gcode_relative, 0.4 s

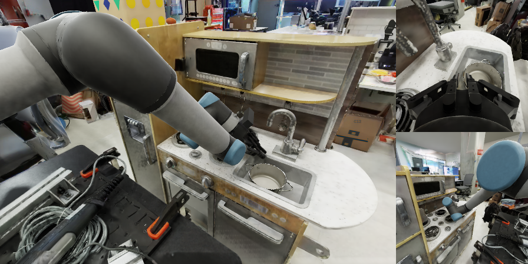R 840 -141 109, 31 -68 -67, -91 -41 -1, 19. Camera 260 -327 581, 64 54 -55, 63 -77 -3

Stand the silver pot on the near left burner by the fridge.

G91 G1 X-0.4 Y-0.4 Z-0.8 A0.0 B0.0 C0.0 S18.7
